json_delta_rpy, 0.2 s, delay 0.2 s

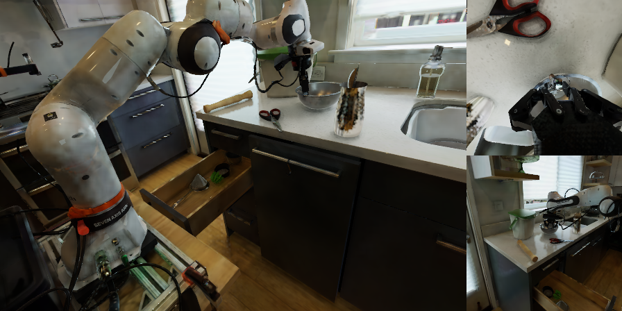R 813 -137 58, 12 -10 -99, 86 51 6, 43. Camera -81 -571 368, 60 62 -50, 66 -74 -13

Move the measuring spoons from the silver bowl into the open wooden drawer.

{"arm": {"position": {"x": 0.1, "y": -0.1, "z": 0.3}, "rotation": {"roll": 0.1, "pitch": 0.0, "yaw": 0.3}, "grip": 0.00}}
